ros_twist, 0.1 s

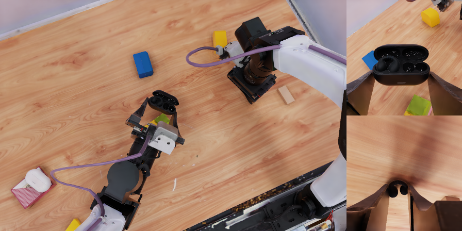R 308 -313 13, 3 1 -100, 34 -94 1, 26. L 340 -51 129, 70 -71 1, -68 -68 -28, 68. Camera 157 -6 755, 24 -10 -96, -39 -92 0

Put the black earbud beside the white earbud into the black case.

right_twist: {linear: {x: 0.013, y: 0.071, z: 0.123}, angular: {x: -0.05, y: -0.04, z: -0.44}}
right_gripper: {position: 0.022}
left_twist: {linear: {x: 0.000, y: 0.000, z: 0.000}, angular: {x: 0.00, y: 0.00, z: 0.00}}
left_gripper: {position: 0.055}
